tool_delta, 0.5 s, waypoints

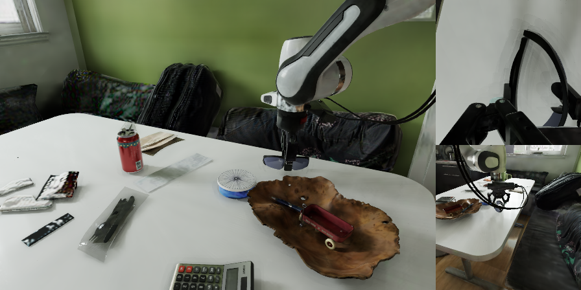R 190 407 735, -1 100 2, -10 1 -100, 59. Camera 439, -1 42 91, 100 3 0

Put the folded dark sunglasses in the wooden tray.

R497589426498502510460
